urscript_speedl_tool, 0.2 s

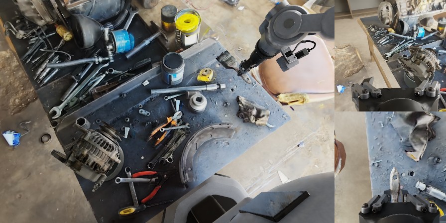R 288 711 432, -9 99 12, -83 -1 -55, 21. L -320 490 -108, -16 56 81, 98 0 19, 90. Camera 766, 1 93 36, 100 -1 0

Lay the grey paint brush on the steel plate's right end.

speedl(in_tool([0.014, -0.004, 0.099, 0.00, 0.00, 0.00]), a=5) # right
rq_move(255) # right
speedl(in_tool([0.000, 0.000, 0.000, 0.00, 0.00, 0.00]), a=5) # left
rq_move(0) # left
